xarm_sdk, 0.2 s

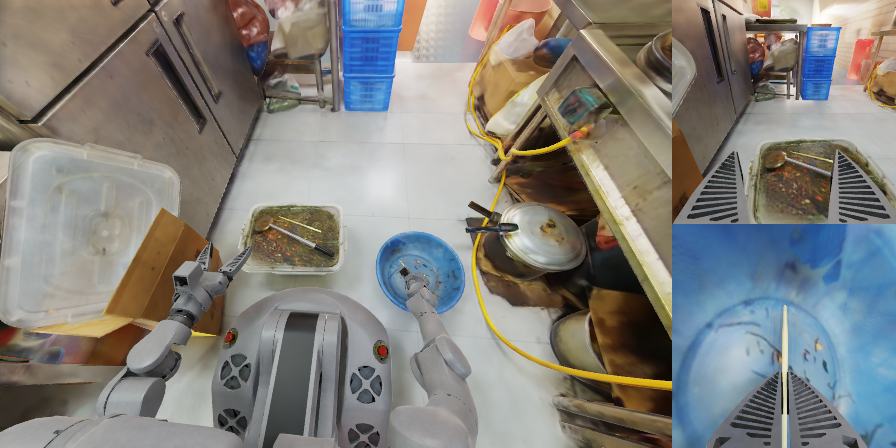R 489 -441 43, 47 -17 -87, 55 -71 44, 6. L 401 244 528, 92 -3 -40, -3 -100 1, 119. Camera 125 -138 1208, 48 7 -87, 7 -100 -4
right.set_servo_cartesian([489.5, -441.3, 42.8, 153.2, -14.0, 44.7])
right.set_gripper_position(39)
left.set_servo_cartesian([401.1, 243.6, 527.7, 178.9, -66.4, -0.7])
left.set_gripper_position(841)

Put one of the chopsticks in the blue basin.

right.set_servo_cartesian([492.0, -438.5, 39.2, 151.7, -14.0, 45.1])
right.set_gripper_position(8)
